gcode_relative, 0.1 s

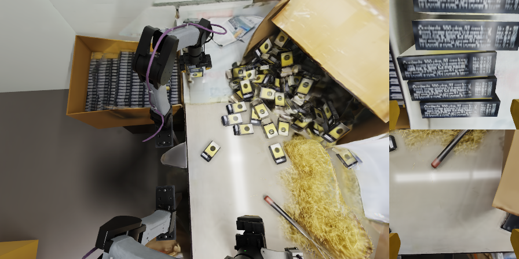R 278 -233 316, 46 0 -89, 0 -100 -1, 93. L 165 451 59, 3 4 -100, 100 6 3, 93. Camera 130 -54 837, 2 25 -97, 100 -6 0

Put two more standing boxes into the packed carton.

T2 G91 G1 X0.0 Y0.1 Z-7.3 A-0.8 B0.4 C0.1 S93.0
